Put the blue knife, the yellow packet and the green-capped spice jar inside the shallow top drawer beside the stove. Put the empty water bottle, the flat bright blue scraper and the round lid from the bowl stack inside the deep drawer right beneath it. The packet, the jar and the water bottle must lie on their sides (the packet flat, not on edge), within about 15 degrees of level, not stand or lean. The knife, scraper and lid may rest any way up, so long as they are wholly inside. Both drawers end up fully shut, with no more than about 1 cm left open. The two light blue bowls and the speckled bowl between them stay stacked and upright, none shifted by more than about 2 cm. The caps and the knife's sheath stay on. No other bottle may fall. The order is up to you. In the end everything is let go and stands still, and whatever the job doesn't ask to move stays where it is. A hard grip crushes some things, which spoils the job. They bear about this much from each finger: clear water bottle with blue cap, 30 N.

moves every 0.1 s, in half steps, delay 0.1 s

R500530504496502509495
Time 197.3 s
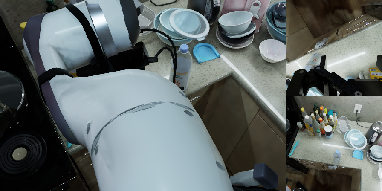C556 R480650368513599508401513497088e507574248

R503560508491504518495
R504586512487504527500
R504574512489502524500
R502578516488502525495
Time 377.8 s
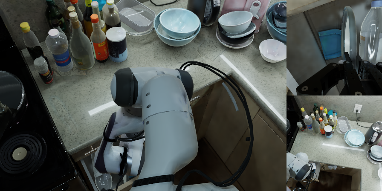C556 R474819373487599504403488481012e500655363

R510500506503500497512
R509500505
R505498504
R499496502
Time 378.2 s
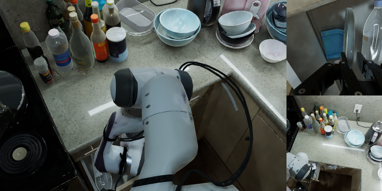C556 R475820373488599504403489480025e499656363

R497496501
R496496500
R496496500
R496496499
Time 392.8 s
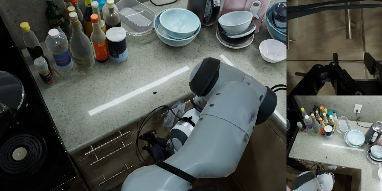C556 R492801390431558542471424558051e549648355

R509472454502492501500
R508474456502492501500
R508476456501494498500
R510476459501494498500
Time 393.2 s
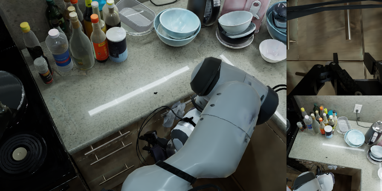C556 R492800390430558542471423557051e549647354

R508478462
R504484467
R499490476
R494498487
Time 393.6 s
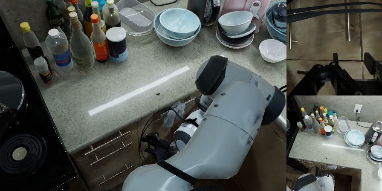C556 R494798386430558541469423556051e552645353

R491502495
R493506502
R494506504
R496506505
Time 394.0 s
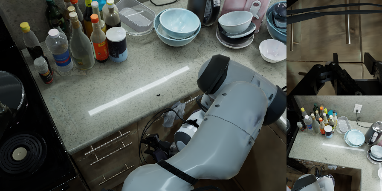C556 R493797384429558541469423556051e552644352

R496508505
R499508504
R500508504
R502508505
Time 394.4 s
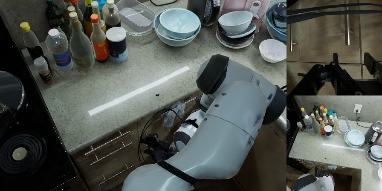C556 R493797384429558540469423556051e552644353

R502508505
R503506503
R502506501
R500506500
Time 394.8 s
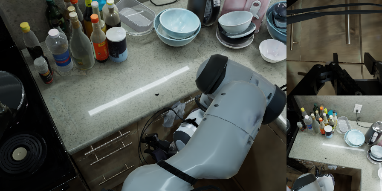C556 R493797385429558540468423556051e552644353

R498504499
R498504499
hold
hold
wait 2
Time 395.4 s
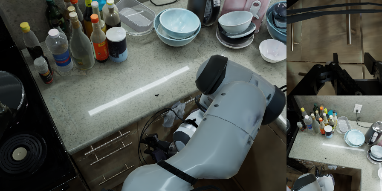C556 R493798384429558540469424556051e552644353

hold
hold
hold
hold
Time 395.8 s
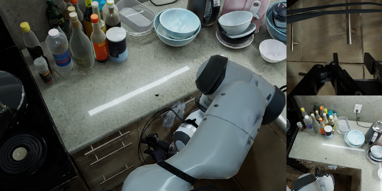C556 R493798385429558540469424556051e552644353

hold
hold
hold
hold
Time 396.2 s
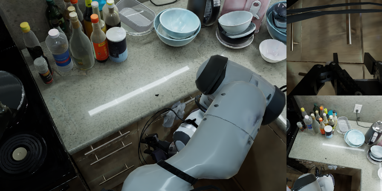C556 R493798385429558540469424556051e552644353

hold
hold
hold
hold
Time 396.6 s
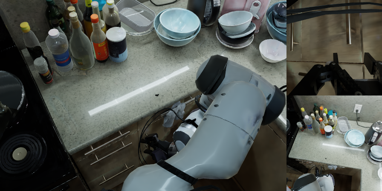C556 R493798385430558540469424557051e552644353

done
